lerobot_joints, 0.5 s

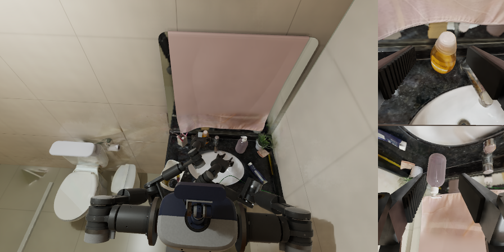R joints -63 103 24 -105 141 -127 67, 451 -189 190, 65 -41 -64, 49 87 -6, 43. L joints -112 -112 149 -87 29 82 -54, 625 -26 160, 74 -18 -65, -14 -98 11, 65. Camera -152 24 1383, 57 3 -82, 6 -100 0
{"right_j1.pos": -62.7, "right_j2.pos": 102.6, "right_j3.pos": 24.5, "right_j4.pos": -104.6, "right_j5.pos": 140.8, "right_j6.pos": -126.6, "right_j7.pos": 67.1, "right_grip.pos": 58, "left_j1.pos": -111.7, "left_j2.pos": -112.3, "left_j3.pos": 149.4, "left_j4.pos": -86.5, "left_j5.pos": 28.5, "left_j6.pos": 82.1, "left_j7.pos": -54.2, "left_grip.pos": 87}

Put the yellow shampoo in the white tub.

{"right_j1.pos": -62.7, "right_j2.pos": 102.6, "right_j3.pos": 24.5, "right_j4.pos": -104.6, "right_j5.pos": 140.8, "right_j6.pos": -126.6, "right_j7.pos": 67.1, "right_grip.pos": 59, "left_j1.pos": -113.7, "left_j2.pos": -112.4, "left_j3.pos": 151.0, "left_j4.pos": -83.1, "left_j5.pos": 28.1, "left_j6.pos": 81.4, "left_j7.pos": -56.7, "left_grip.pos": 85}
